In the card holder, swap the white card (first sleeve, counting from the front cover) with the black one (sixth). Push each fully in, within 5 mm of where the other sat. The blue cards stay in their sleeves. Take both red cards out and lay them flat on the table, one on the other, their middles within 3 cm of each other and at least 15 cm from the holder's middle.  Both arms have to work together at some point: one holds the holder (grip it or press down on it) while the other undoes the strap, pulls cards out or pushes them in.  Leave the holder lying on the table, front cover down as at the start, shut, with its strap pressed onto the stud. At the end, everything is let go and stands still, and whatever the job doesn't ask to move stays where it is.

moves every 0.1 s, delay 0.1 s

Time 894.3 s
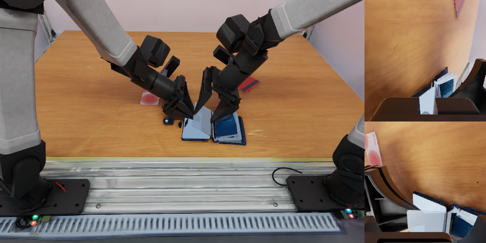C546 R516597349448585500585552500047 L514600354581558492558419498000

hold
hold
hold
hold
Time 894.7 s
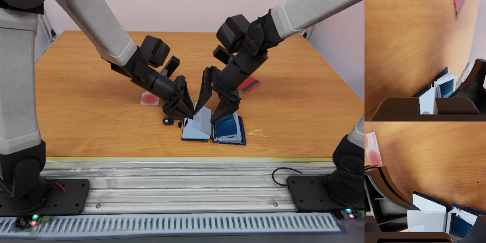C546 R517597349448585500585552500047 L514600354581558492558419498000

hold
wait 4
R500500501501500500514
hold
R500499501501500500506
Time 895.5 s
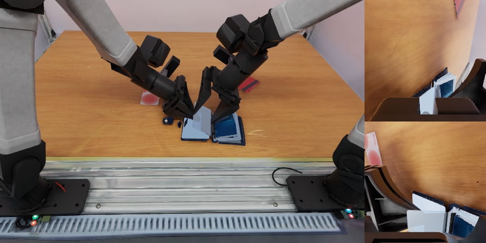C546 R516597349447585500585553500057 L514600354581558492558419498000

R500500501500500500494
R506493500
R511485499
R514478501
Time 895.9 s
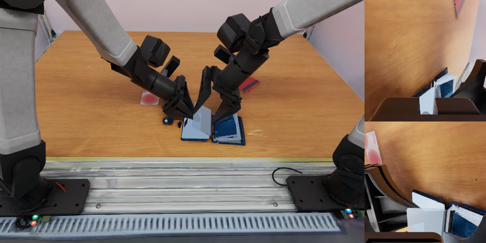C546 R518596348448586499586552499055 L514600354581558492558419498000

R513474504503499502500
R522478505503498502500
R529481506504497502500
R527486507505496503500
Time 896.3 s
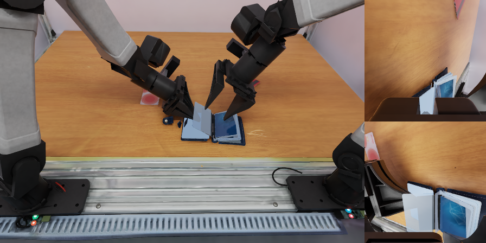C546 R525590347449586499586550495055 L514600354581558492558419498000

R529489504505495502500
R534491500503495501500
R531494499502495501500
R532494499503495502500 L501498499
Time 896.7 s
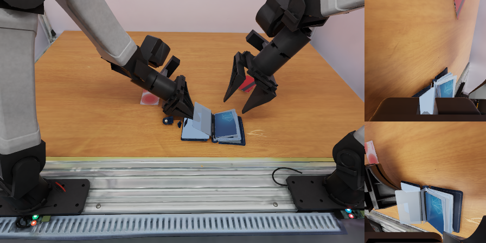C546 R536585348449586501586551495055 L514600354581558492558419498000

R535494497503494501500 L501496499500500501500
R531495498503495501500 L502495499
R532495500504494501500 L502492500501499502500
R535494500503494501500 L502490501501499502500
